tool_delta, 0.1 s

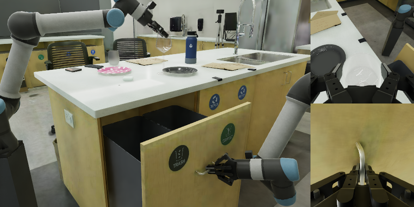R 218 568 807, -86 28 42, 20 95 -24, 8. L 47 72 1281, 74 65 16, 21 0 -98, 71. Camera 325, 0 33 94, 100 1 0

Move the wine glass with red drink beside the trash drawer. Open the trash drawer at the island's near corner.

R478515454500499500492 L527512554498501501460
